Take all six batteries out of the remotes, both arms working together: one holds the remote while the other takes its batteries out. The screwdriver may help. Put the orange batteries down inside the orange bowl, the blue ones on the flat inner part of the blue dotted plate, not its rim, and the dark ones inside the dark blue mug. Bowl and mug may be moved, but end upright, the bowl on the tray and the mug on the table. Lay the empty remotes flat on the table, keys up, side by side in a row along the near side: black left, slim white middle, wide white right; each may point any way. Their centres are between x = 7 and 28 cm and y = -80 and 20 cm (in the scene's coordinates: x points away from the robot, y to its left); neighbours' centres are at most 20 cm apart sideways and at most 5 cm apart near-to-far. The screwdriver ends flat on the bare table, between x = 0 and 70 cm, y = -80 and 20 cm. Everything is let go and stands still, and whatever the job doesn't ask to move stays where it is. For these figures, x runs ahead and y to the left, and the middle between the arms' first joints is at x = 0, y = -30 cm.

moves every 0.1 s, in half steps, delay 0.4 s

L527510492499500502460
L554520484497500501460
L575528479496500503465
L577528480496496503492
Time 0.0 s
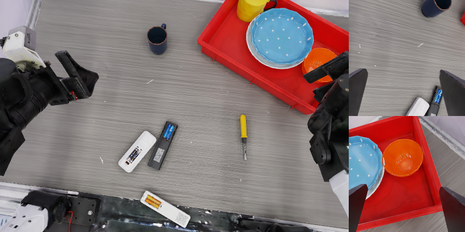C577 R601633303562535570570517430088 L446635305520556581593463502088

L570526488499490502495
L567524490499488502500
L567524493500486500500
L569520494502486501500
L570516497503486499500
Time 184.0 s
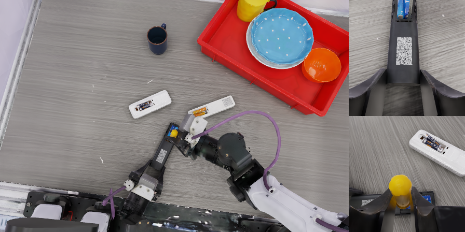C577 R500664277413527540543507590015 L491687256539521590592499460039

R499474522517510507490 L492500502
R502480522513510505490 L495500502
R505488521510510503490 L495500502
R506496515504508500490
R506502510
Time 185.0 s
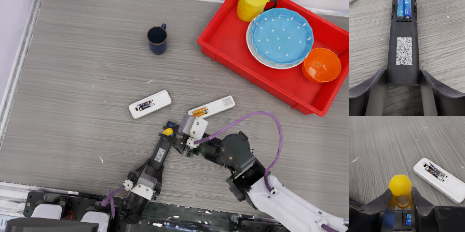C577 R496654277408516537537502593015 L490687257537520591593500462039

R501506498
R501506498
R501506498
R501506498
R501506498
R501506498
R501504498
R500504500
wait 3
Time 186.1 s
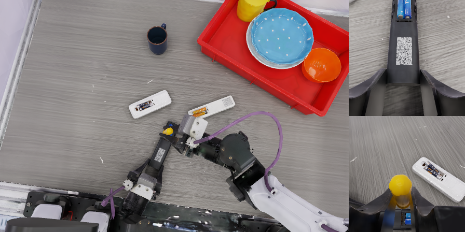C577 R496654277409516537538501593015 L490687257537520591593500462039

R523486499490506490490
R548470496479512480490
R567452493470518472490
R577440496467522469490
R584470491456522463490
R590506480445522454490
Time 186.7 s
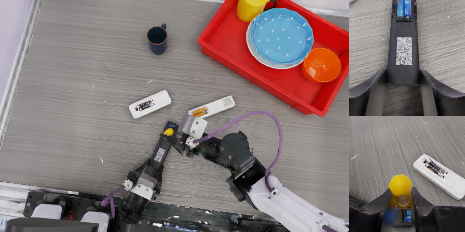C577 R497655276409520537538503592015 L490687257537520591593500462039

R596538474440522452490
R594544469442522453490
R595548467444522456490
R593548466448522458490
R594546469449522459490
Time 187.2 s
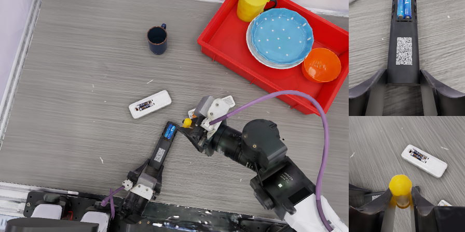C577 R509639278419537545551510585015 L490687257537520591593500462039

R591548470451522460490
R590550472451522460490
R591552470451520460490
R591550470451520460490
R591550470452520463490
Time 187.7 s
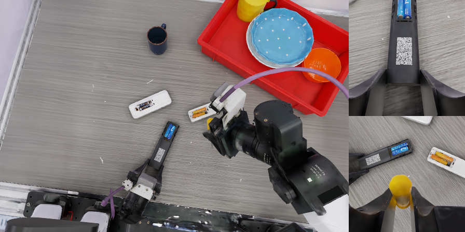C577 R525642276437566541567518572015 L490687257537520591593500462039

R590548469452520463490
R588548468454520464490
R585554469454520464490
R583562468455520465490
R566552470465514472490
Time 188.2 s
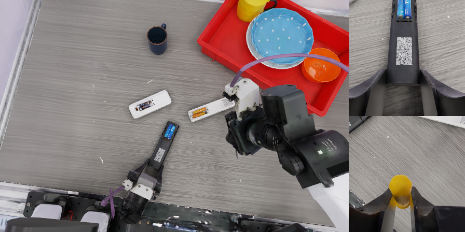C577 R540649274459587529580519556015 L490687257537520591593500462039

R563556472469512474490
R560562473468512476490
R558570472468512476490
R563582468461514475490
R566586463462514473490
